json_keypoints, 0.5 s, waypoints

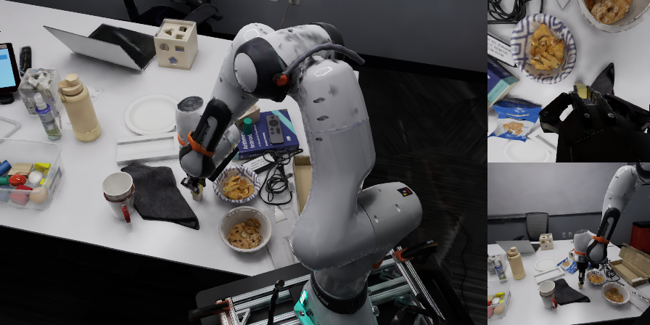R 484 209 64, 0 -1 -100, -68 73 0, 29. Camera -365 333 1159, 62 -20 -76, -29 -96 1
{"arm": {"points": [483.8, 209.3, 184.4, 500.4, 190.8, 64.5, 467.2, 226.4, 64.4]}}

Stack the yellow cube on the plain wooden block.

{"arm": {"points": [484.6, 209.4, 184.3, 508.4, 183.4, 64.5, 460.9, 234.1, 64.2]}}
